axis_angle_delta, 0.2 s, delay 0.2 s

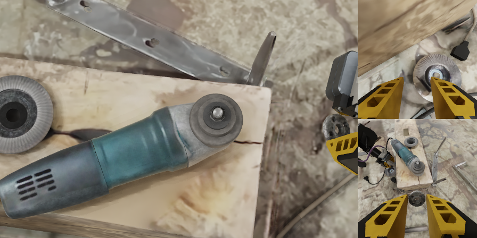R 405 -151 294, 19 70 -69, 96 -27 -2, 29. L 266 162 44, 48 -35 -80, -62 -79 -2, 46. Camera 168 -1 1091, 29 1 -96, 1 -100 -1

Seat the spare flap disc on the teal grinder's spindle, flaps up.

right position: 0.0 0.0 0.0; rotation: 0.65 -0.30 0.69 0.2; gripper: 0.0
left position: 0.5 0.0 0.3; rotation: -0.23 -0.97 0.06 1.2; gripper: 4.5
